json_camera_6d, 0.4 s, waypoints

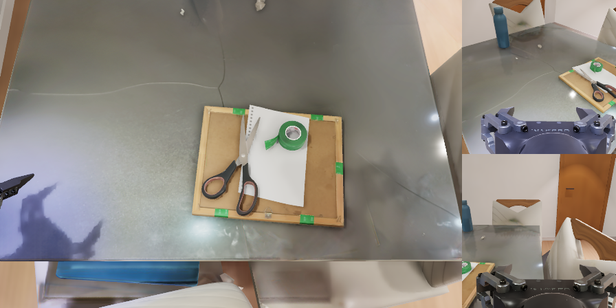R 418 135 661, 2 -75 66, 100 3 1, 103. L -319 1 710, 51 -31 80, 77 59 -26, 98. Camera 867, 3 -42 -91
{"right": {"position": [0.418, 0.135, 0.661], "rotation": [0.023, -0.663, -0.748, 1.000, 0.028, 0.006], "gripper": 0.103}, "left": {"position": [-0.319, 0.001, 0.710], "rotation": [0.387, -0.749, -0.538, 0.766, 0.586, -0.264], "gripper": 0.098}}

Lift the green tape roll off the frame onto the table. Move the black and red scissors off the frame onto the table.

{"right": {"position": [0.397, 0.123, 0.675], "rotation": [-0.006, -0.696, -0.718, 1.000, -0.021, 0.012], "gripper": 0.103}, "left": {"position": [-0.295, 0.003, 0.718], "rotation": [0.392, -0.759, -0.519, 0.771, 0.579, -0.264], "gripper": 0.097}}
